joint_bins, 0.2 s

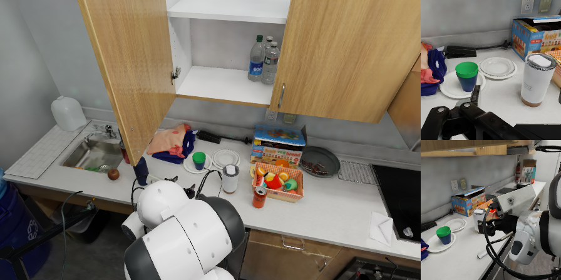R joints -2 -4 47 -149 -104 121 -32, 486 230 268, 92 -26 -28, -27 -96 0, 88. Camera -143 -23 1122, 72 16 -67, 22 -98 0

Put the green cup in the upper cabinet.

127 146 126 137 118 118 129 254
